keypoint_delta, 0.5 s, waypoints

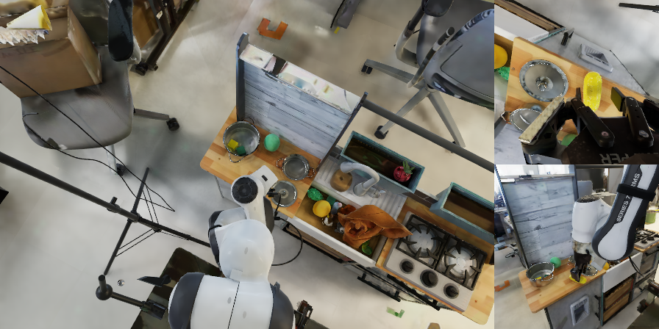R 26 1262 253, 10 98 19, -99 8 7, 54. Camera 1311, 0 96 27, 100 0 0

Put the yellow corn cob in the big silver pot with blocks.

R505531509459503506539496499
